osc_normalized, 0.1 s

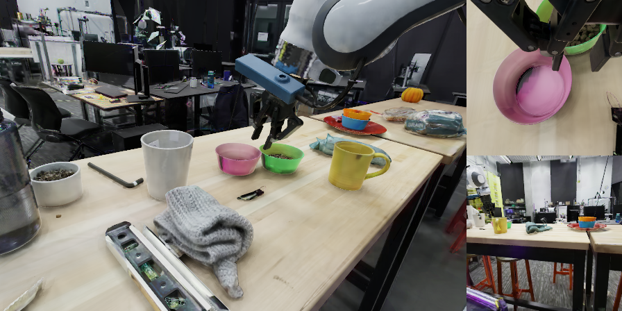R 506 178 105, 29 4 -96, -95 -12 -29, 35. Camera 118 571 295, 71 -58 -39, -60 -80 8

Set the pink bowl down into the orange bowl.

[0.000, 0.000, 0.000, 0.001, -0.002, 0.004, 0.16]
